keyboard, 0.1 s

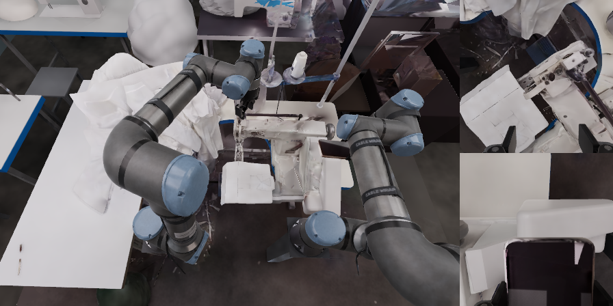R 477 822 460, -17 99 0, -3 -1 -100, 81. L 74 783 623, 0 100 -1, 59 0 80, 64. Camera 1166, 0 88 48, 100 0 0

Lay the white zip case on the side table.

R> x40 L> a2 f4 w30 q8 z11
